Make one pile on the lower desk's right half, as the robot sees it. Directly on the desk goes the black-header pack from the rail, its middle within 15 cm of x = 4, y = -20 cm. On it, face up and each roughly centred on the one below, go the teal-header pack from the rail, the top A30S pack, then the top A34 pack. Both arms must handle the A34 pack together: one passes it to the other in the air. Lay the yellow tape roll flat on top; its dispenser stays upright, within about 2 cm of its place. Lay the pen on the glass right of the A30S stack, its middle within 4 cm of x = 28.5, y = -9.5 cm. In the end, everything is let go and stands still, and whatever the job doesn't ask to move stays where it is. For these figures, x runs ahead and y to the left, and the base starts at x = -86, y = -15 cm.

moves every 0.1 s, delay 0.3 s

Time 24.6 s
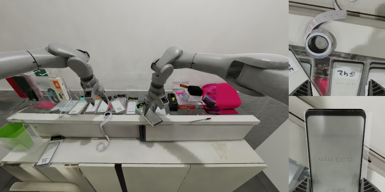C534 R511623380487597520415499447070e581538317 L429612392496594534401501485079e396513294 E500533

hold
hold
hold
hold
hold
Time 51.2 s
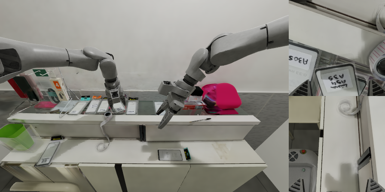C534 R521605347457590501502500600089e613498292 L460618394495596528407505464079e416503308 E500533

L497493508503494504500e518488502
L500495505502498502500e508494500
L501498501
hold
hold
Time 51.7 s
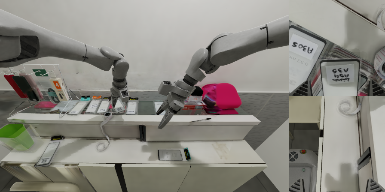C534 R521605347457590501502500600089e613498292 L460616397484594530413500451079e429496311 E500533

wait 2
L497514506500500499500e500508504
L490538515501500498500e501523510
L486547515501500498500e501529512
L491531505e500518507
L497511500
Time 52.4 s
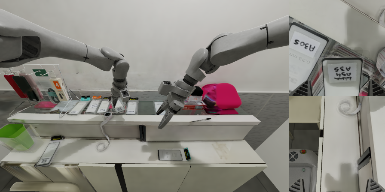C534 R521605347457590501502500600089e613498292 L459621401485594532413503451079e430497312 E500533

L500502500
hold
hold
hold
hold
hold
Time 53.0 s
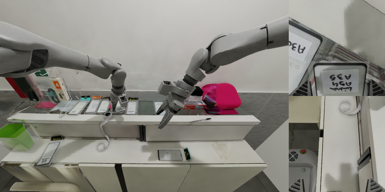C534 R521605347457590501502500600089e613498292 L457629402486594531413504450079e430503314 E500533

L500501500500500500495
L500501500500500500495
L500500501500500500495
L500500501500500500495
L500500500500500500495
L500501500500500500495
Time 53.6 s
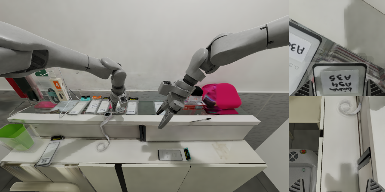C534 R521605347457590501502500600089e613498292 L456629402486594531413503451074e430503314 E500533

L500501500500500500495
L500500500500500500495
L500500500500500500508
hold
hold
